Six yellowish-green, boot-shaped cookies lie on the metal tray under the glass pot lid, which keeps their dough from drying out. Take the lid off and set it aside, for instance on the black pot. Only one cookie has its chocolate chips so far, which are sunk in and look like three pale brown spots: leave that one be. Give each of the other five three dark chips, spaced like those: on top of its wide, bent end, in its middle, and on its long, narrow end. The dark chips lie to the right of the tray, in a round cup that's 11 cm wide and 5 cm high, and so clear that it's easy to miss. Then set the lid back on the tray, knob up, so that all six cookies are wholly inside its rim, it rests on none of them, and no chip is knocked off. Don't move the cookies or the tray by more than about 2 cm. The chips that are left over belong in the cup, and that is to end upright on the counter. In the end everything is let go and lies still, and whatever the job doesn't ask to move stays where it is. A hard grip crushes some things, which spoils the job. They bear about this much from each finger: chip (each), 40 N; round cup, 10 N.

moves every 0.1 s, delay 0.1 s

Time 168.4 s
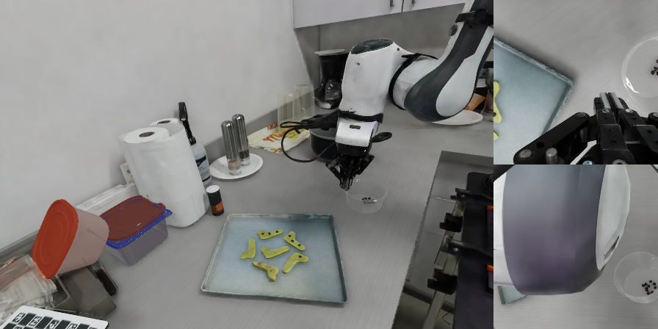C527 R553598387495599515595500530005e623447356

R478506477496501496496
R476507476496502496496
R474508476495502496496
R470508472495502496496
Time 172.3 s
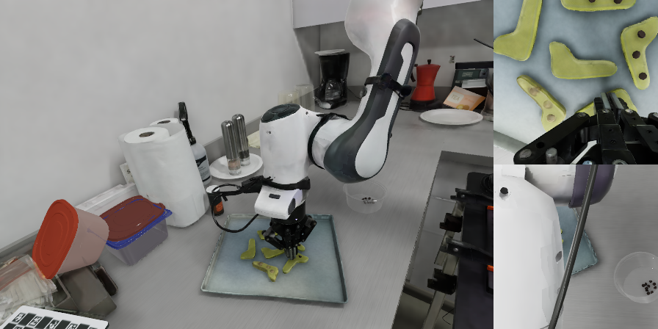C527 R511619354500600500596500529005e593473368

hold
hold
hold
R500499499500499500514
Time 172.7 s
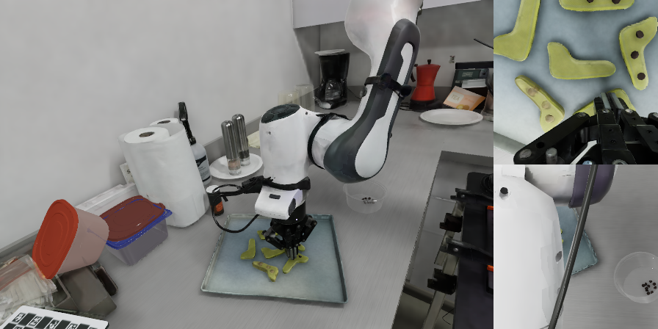C527 R512619354501600500596500529005e593473368

R500499499500500500508
R500498500500500500507
R500497500
R500492500
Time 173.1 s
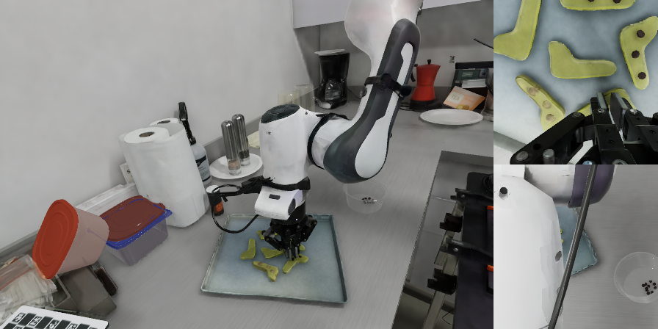C527 R512619354500600500596500529012e593473368

R500488500
R505470502
R510454505
R523454515500505500500
